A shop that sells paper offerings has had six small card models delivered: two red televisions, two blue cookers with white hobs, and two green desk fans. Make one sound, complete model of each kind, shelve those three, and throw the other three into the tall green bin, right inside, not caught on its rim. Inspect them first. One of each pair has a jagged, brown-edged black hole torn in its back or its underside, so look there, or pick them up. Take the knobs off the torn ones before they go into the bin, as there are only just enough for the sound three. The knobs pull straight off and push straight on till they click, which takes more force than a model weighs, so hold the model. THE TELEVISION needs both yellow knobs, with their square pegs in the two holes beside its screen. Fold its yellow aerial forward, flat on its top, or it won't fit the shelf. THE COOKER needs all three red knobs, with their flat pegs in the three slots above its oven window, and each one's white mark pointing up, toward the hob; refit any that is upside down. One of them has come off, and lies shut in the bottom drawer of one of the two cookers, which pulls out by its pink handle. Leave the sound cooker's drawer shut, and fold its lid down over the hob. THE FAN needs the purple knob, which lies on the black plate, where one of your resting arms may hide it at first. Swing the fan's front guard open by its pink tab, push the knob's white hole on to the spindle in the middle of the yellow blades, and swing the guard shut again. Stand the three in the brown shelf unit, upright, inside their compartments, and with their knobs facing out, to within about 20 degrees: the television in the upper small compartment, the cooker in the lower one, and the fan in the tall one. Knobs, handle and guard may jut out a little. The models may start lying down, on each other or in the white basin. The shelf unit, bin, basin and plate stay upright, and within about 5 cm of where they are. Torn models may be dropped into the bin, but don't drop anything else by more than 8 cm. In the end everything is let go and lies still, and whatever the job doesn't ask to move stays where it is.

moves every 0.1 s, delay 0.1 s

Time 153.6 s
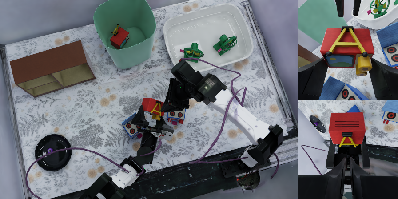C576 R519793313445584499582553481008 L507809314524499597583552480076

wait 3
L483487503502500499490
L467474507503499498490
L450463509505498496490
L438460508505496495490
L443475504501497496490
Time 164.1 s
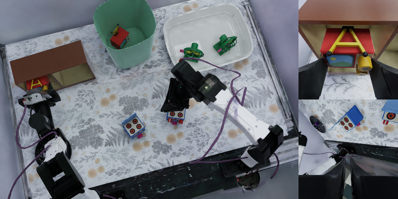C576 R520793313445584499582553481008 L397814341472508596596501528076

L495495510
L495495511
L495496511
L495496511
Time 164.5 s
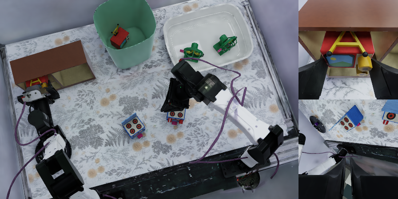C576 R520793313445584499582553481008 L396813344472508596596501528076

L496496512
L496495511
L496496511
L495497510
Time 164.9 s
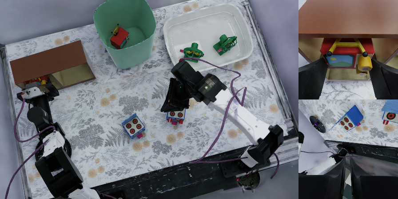C576 R520793313445584499582553481008 L395814346472508596596501528076

L495498510
L495499511
L496498511
L497497509
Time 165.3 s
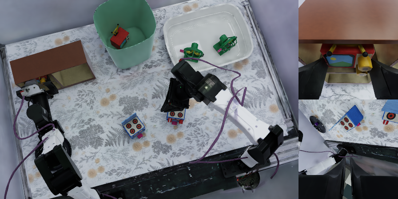C576 R520793313445584499582553481008 L394814349472508596596501528076

L498497506
L498497503
L498497503
L498497503
L498497503
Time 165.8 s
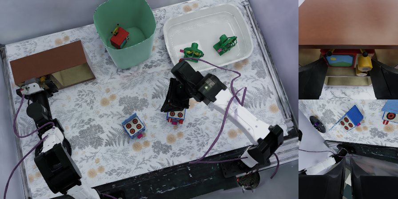C576 R520793313445584499582553481008 L394814350472508596596501528076

L499497502
L500498501
hold
hold
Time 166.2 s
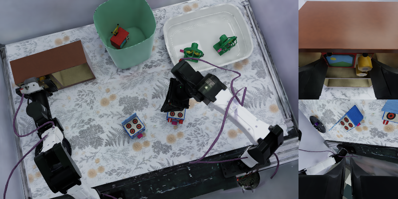C576 R520793313445584499582553481008 L394814351471508595596502529076

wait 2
R495509494507498498540 L500501500
R490518489514495496540 L500503500
R485525484520493495532 L500505500
R480526482524491496500 L500505500
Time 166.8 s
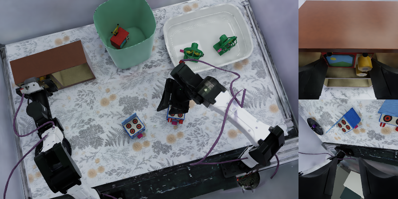C576 R520797312448586502584551485047 L394814351471508595596502529076

R479526487527491497500 L500504499500500500515
R479526492529492497500 L500504499500500500515
R479525494530493498500 L500504499500500500514
R478525493530493498500 L500504499
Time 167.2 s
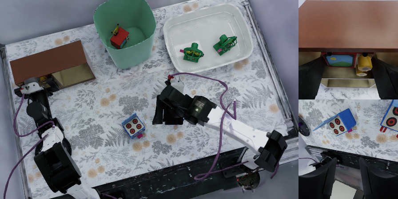C576 R514807303453587516588546509049 L394814351471507595596502529090

R480525493530494499500 L501502496
R479523494530494499500 L502499492
R480523495530494500500 L504499487
R480521495531494501500 L507500482
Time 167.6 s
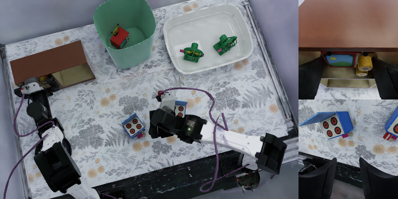C576 R511815298455584530589538526049 L394815351471507595596502529090

R481523495531494501500 L510498475
R481524494531494501500 L511496469
R480524495531494501500 L512496464
R480528496531495501500 L510495461
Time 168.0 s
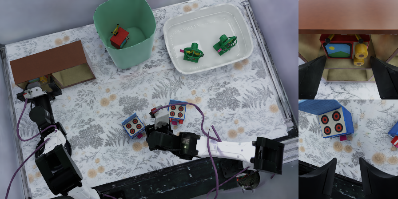C576 R508822293453576545586528543049 L396815346471507595596502529090

R480533498530495500500 L509494460
R480533500530496500500 L509493461
R478528505529496502500 L521491465500506501460
R476522508527497503500 L532490468499512502460
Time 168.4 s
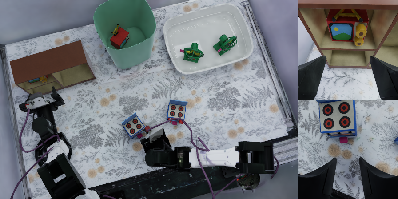C576 R503832289451565558582512556049 L399816335470510595595501530085

R478516508524498504500 L537492473498515502460
R482507507517499504500 L541495473497518502460
R488501504511501504500 L543503472495519502460
R493498503507501503500 L543510471493519501475
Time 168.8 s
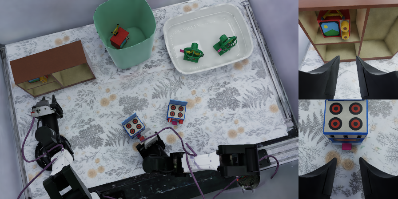C576 R499837291447553567579501561049 L408812329481508598598503519021

R496500501505502502500 L545512470492519501500
R498503500504502500500 L546512470492520501500
R500505499503502500500 L544513469492519501500
R500505499 L546515469492520501500
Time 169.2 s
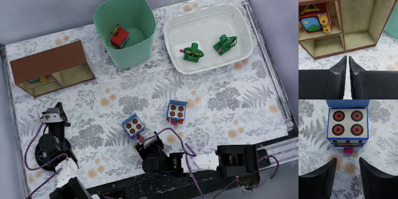C576 R497836291446549569579501561049 L420812322497511599600506502004

R499503499 L548518468492521500500
L547519468491520500500
L549520467492521499500
L551519467492521499500
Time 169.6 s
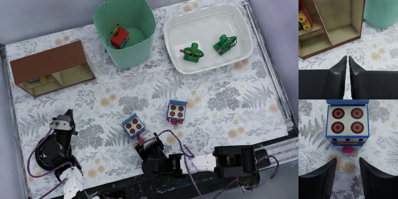C576 R498837291448548570580500560049 L432812314515514598598509484004

L550521468492521499500
L552522467491522499500
L553522466491523499500
L550523467491521498500
